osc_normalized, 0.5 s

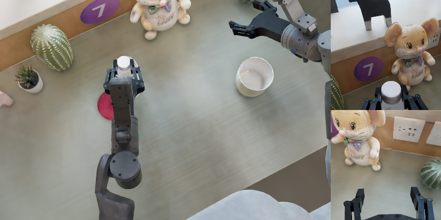R 467 -328 224, 79 22 -57, 26 -97 -3, 72. L 483 -17 229, 89 -39 -21, -40 -92 0, 30. Camera 146 47 1149, 21 -11 -97, -45 -89 0

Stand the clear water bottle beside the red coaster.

[0.000, 0.000, 0.000, 0.000, 0.000, 0.000, -1.00, 0.051, -0.247, -0.004, -0.004, 0.003, -0.012, 1.00]
